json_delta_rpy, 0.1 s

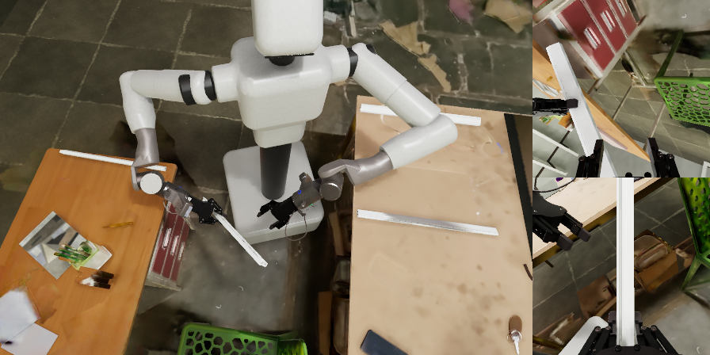R 272 -259 77, 50 75 -44, 65 -66 -39, 19. L 323 -111 118, 8 -72 -69, 69 54 -49, 53. Camera 616 -180 1151, -39 9 -92, 22 98 0

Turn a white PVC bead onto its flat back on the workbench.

{"right": {"grip": 0.00}, "left": {"position": {"x": -1.4, "y": -21.2, "z": 4.5}, "rotation": {"roll": -2.1, "pitch": 3.1, "yaw": 3.1}, "grip": 0.77}}
